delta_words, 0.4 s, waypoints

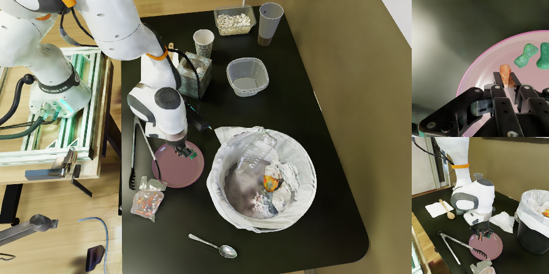R -105 978 440, 0 100 0, 67 0 -74, 14. Camera 994, 0 89 45, 100 0 0

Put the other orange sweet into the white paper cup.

R left 2 up 20 tipaway 0 close 14
